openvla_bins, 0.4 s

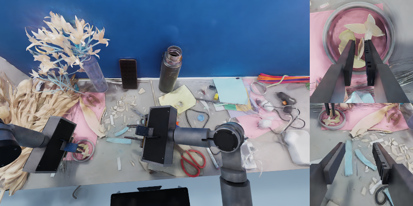R -91 102 470, -79 8 61, 15 -94 31, 33. L -306 191 540, 11 45 88, -14 89 -44, 11. Camera 622, 6 -44 -90

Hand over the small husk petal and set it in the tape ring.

128 128 128 128 128 128 87 128 128 128 128 129 128 67
